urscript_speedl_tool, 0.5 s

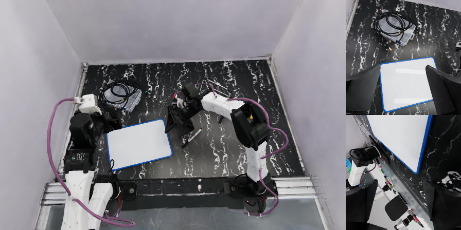R -13 885 423, -72 63 -29, 62 77 14, 88. L -272 719 410, 0 37 93, 98 -17 6, 88. Camera 968, -2 87 50, 100 2 0

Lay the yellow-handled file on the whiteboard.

speedl(in_tool([0.002, -0.002, 0.000, 0.00, 0.00, 0.00]), a=5) # right
rq_move(0) # right
speedl(in_tool([0.000, 0.000, 0.000, 0.00, 0.00, 0.00]), a=5) # left
rq_move(0) # left
